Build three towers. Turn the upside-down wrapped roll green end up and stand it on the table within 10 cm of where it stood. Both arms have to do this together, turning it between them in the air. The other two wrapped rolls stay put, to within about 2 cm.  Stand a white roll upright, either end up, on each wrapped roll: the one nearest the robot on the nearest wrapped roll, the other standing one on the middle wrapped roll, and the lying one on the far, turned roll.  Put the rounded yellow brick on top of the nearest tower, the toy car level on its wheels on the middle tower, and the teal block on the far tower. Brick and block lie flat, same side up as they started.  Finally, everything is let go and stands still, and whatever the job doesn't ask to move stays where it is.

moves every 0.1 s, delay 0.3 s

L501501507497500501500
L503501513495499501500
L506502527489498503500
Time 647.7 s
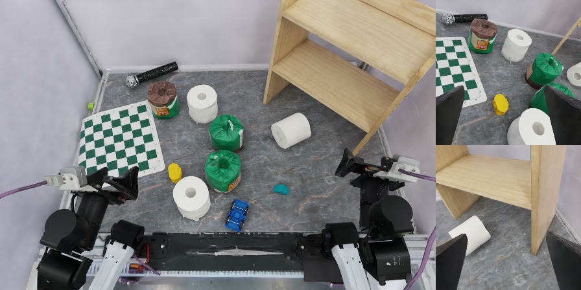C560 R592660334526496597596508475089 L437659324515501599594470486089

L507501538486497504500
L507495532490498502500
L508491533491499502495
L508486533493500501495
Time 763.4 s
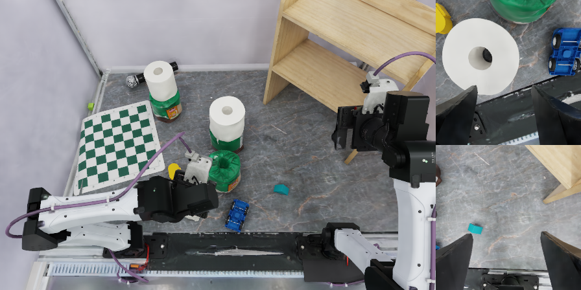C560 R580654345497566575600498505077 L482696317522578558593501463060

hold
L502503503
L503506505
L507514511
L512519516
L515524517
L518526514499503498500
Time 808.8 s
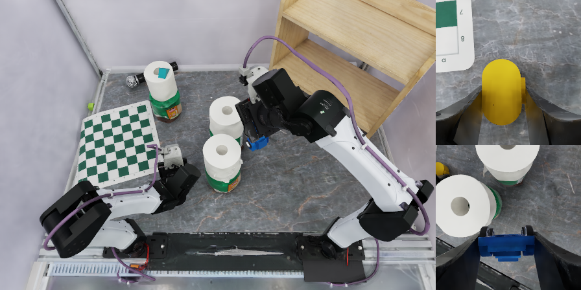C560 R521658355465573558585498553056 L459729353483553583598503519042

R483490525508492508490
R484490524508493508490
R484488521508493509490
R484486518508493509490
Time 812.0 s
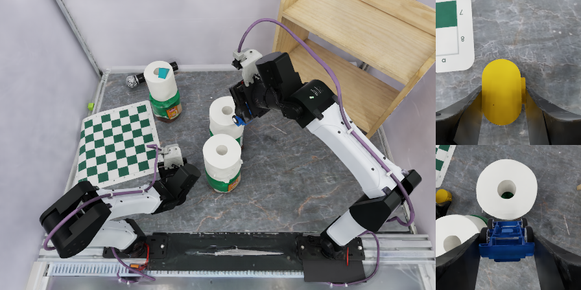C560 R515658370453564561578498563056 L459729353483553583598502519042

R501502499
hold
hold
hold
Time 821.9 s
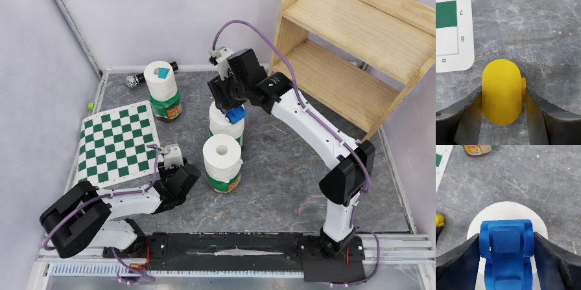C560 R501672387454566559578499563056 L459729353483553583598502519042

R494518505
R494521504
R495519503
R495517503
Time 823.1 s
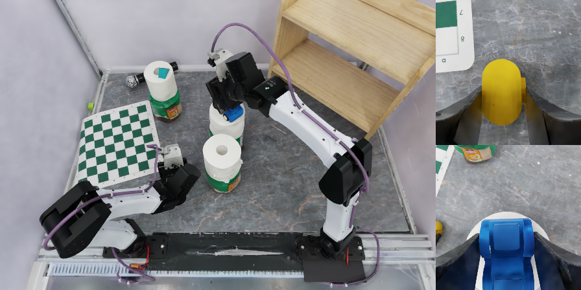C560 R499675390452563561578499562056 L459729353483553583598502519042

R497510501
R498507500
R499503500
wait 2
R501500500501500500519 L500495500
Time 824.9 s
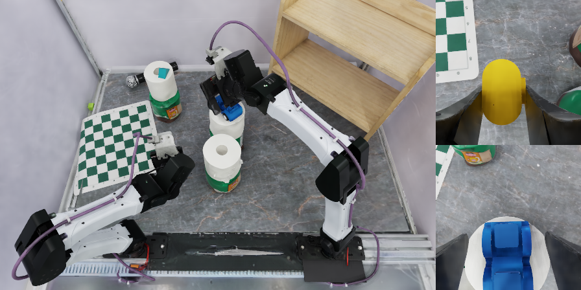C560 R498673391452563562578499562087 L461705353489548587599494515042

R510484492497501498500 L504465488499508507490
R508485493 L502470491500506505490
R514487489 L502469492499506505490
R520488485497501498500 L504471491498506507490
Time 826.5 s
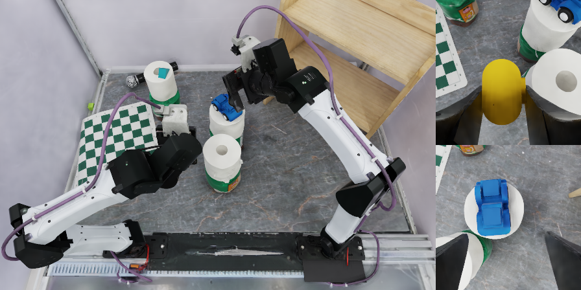C560 R517657378457564563582499557087 L480663346512547587599499487042

R532496474498505500500 L524502492497502504490
R532501475497505500491 L517503494497500504490
R533504474497506499491 L511504495498499503490
R540506469497507499493 L513503495498500503490
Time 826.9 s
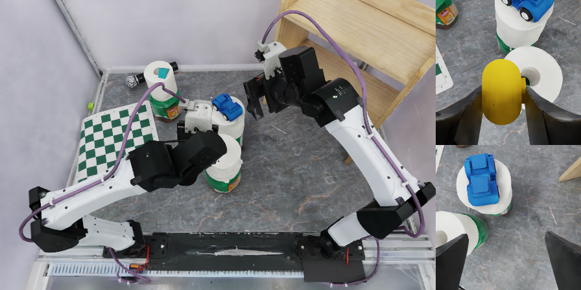C560 R529651369459561567585499553087 L492660343517550585598500480042

R531501474498506499500 L510504496
R532499473499506500500 L505504497
R533503472499506500500 L501504498
R539510469498507499500 L500502498
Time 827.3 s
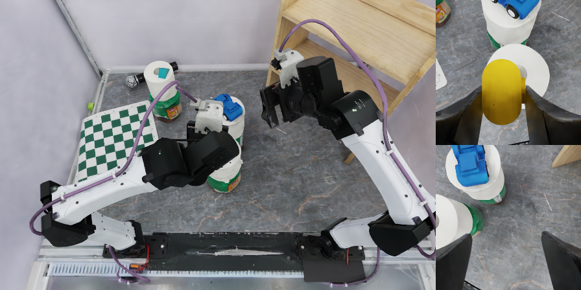C560 R537652363461562568587499550079 L495660342517552584598500480042

R531507474498506499500 L501502498
R527504475499505500500 L501502498
R522506479498504499500 L501502498
R523512480497505498500 L500502499
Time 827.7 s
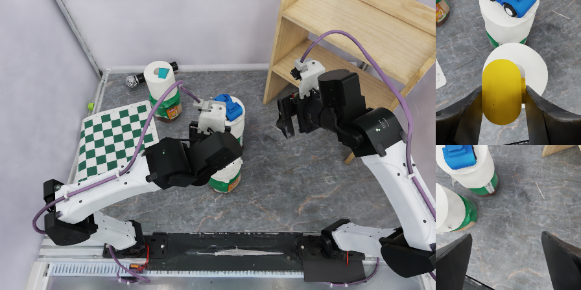C560 R547652354465560572590499544079 L496661342517553583598501480042

R521510480497504498500
R519508482498504499500
R516507486498503499500
R513509488497503499500
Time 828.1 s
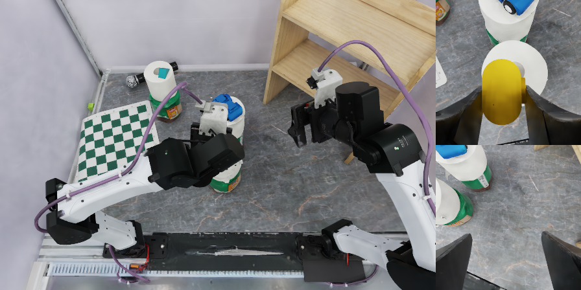C560 R552652350467559574591499541079 L496661342516553583598502480042

R511509490497502498500
R510509489497502498500
R511508489497502499500
R511508489497502499500
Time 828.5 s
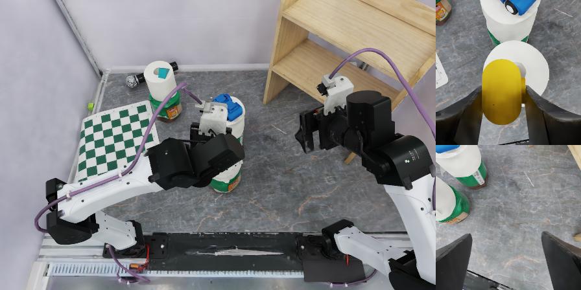C560 R556652347469557576592499538079 L496661342515553583598503480042

R510507490497502499500
R506507492497500498500
R504508494496499498500
R503508495496499498500
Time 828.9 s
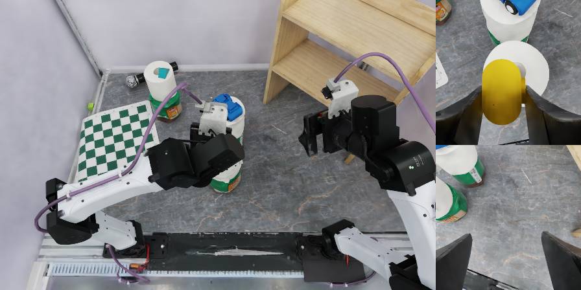C560 R558652345471557577593499536079 L496661342515553583598503480042

R503508495497500498500
R502507495497499499500
R502506496497499499500
R501503497
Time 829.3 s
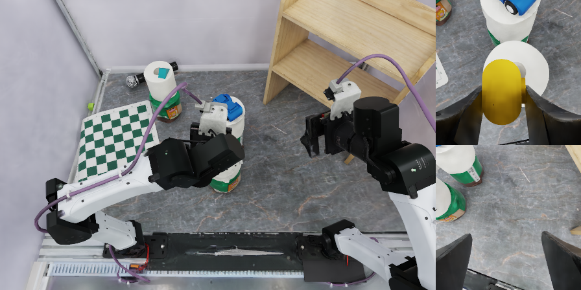C560 R559652344472557577594498535079 L496661342515553583598503480042

R500501498
R498500499
R498499500
R499498500
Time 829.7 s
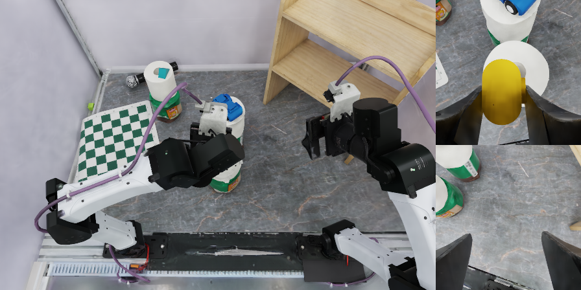C560 R560654344473560575594498535079 L496661342515553583598503480042

hold
hold
hold
hold
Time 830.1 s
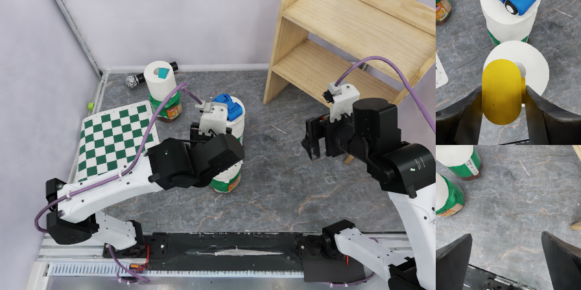C560 R560654343472560575593498536079 L496661342515553583598503480042

L501502502
L501505504
L502507506
L502510507
L501513507
L500514508
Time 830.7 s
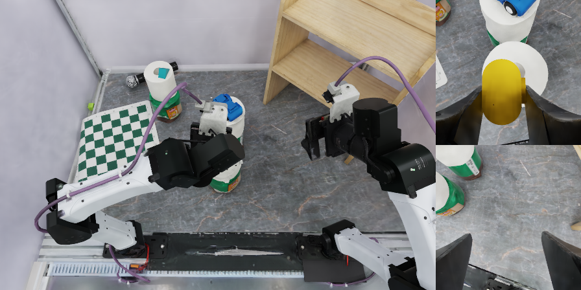C560 R560654343472560575593498536079 L497661342516552584598501480042

L500514508
L500514507
L500514507
L500514507
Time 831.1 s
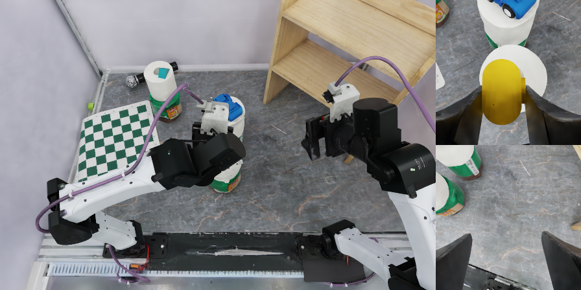C560 R560654343472560575593498536079 L497663344516552584598501481042

L500512506
L501512505
L500512505
L500513505
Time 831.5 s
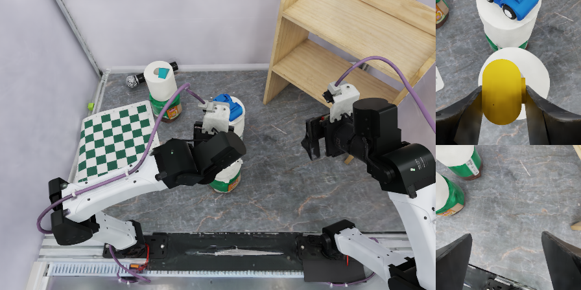C560 R560654343472560575593498536079 L498665346515552584598502481042

L499514506
L500513506
L500513506
L500513506
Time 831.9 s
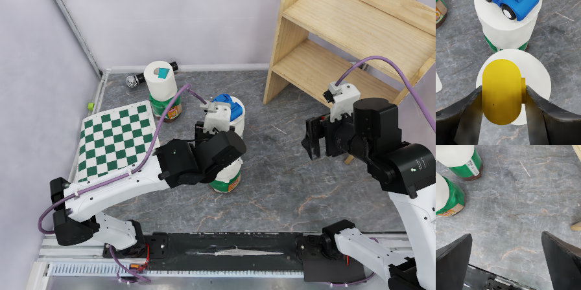C560 R560654343472560575593498536079 L498667347515552584598502481042

L499511504
L499512503
L499513502
L499515502
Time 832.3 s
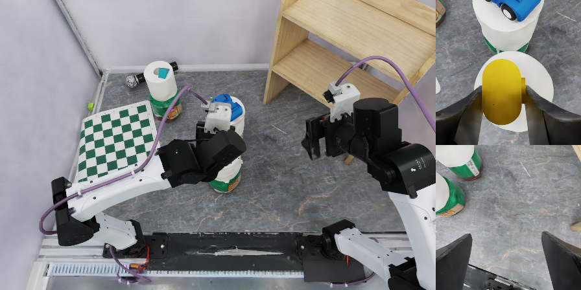C560 R560654343472560575593498536079 L499670349515552584598502481042

L498514502
L498512503
L498512502
L498512502
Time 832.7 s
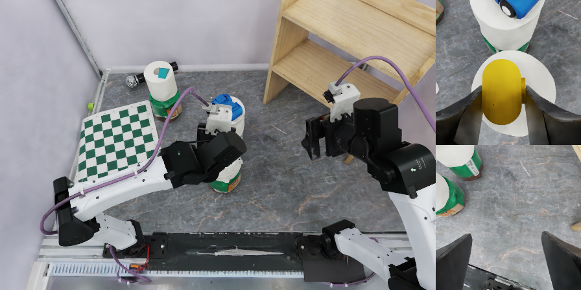C560 R560654343472560575593498536079 L499673349515552584598503481042

L498513500
L497512500
L497509500
L496509500
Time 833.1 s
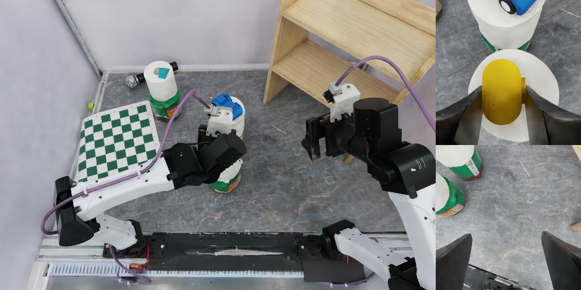C560 R560654343472560575593498536079 L499676350515553584598503481042

L496511500
L496511500
L496510500
L496509500
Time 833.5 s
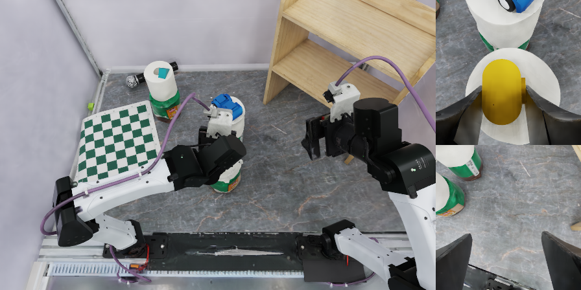C560 R560654343472560575593498536079 L499677350515552584598502481042

L495509500
L495509500
L496508499
L500500500500500500490
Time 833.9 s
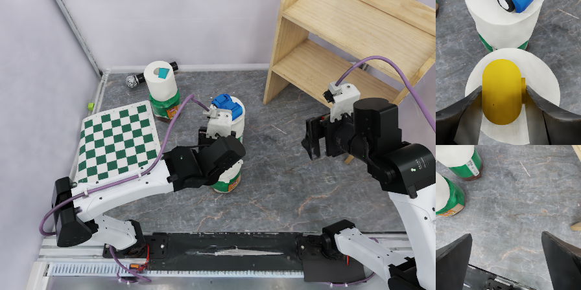C560 R560654343472560575593498536079 L499677350516551584598501481042

L500500500
hold
hold
L500500500500500500520
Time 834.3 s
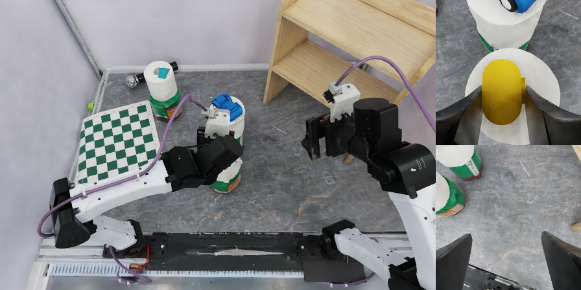C560 R560654343472560575593498536079 L499678350517551584598500481042

L500500500500500500520
L500500500500500500520
hold
hold
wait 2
